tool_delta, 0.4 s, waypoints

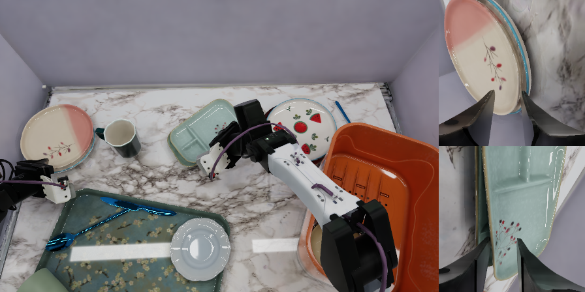R 10 711 384, -61 73 32, -50 -66 56, 31. L -468 720 300, 29 65 70, 1 73 -69, 32. Camera 772, 0 89 45, 100 0 0

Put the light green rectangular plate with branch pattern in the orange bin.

R499498508501501500500 L500500500500500500499
